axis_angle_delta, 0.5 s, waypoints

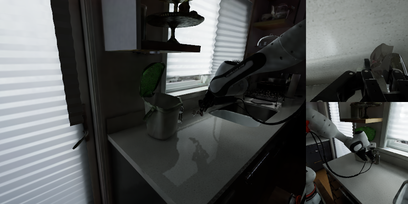R 579 -202 395, 44 -13 -89, 27 96 -1, 21. Camera 50 610 720, 76 -58 -29, -60 -80 2

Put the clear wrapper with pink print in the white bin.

position: 3.2 4.3 14.6; rotation: -0.10 -0.78 0.62 16.7; gripper: 0.0
